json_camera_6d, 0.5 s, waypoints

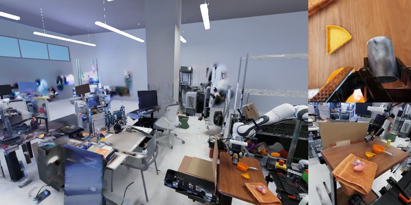R 733 526 1295, -19 96 -18, -88 -9 47, 43. Camera 888, 0 -98 -22
{"arm": {"position": [0.733, 0.526, 1.295], "rotation": [-0.441, -0.251, -0.862, -0.876, -0.087, 0.474], "gripper": 0.043}}

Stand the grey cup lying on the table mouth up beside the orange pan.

{"arm": {"position": [0.822, 0.512, 1.342], "rotation": [-0.494, 0.388, -0.778, -0.862, -0.106, 0.495], "gripper": 0.003}}
